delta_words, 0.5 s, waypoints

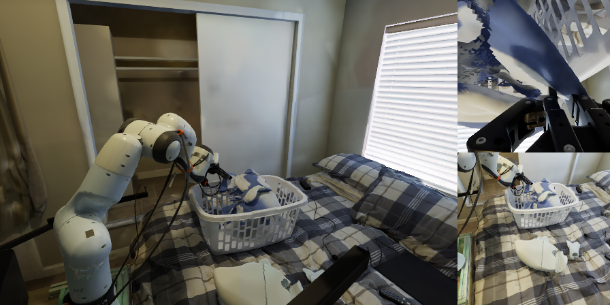R 2 560 1250, 68 62 40, -46 -6 88, 12. Camera 920, 0 31 95, 100 0 0

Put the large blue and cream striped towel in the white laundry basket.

R right 1 up 1 near 1 tipaway 0 open 38
